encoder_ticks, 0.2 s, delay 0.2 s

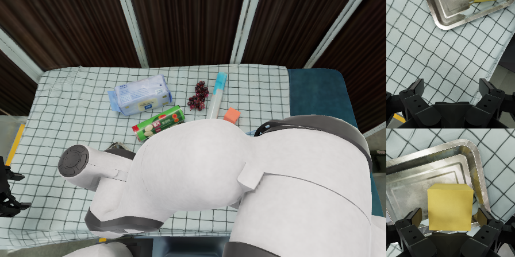R joints 29 21 33 -129 -21 146 89, 244 231 81, 1 0 -100, -82 -57 -1, 85. L joints 24 -30 33 -165 10 135 62, 212 494 167, 8 -14 -99, -87 -49 0, 85. Camera 116 -16 845, 41 1 -91, 0 -100 -1
2376,2290,2422,576,1805,3710,3055,85,2320,1711,2428,176,2158,3580,2754,85

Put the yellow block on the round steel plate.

2403,2342,2387,585,1763,3745,3086,85,2321,1706,2427,174,2158,3579,2752,85
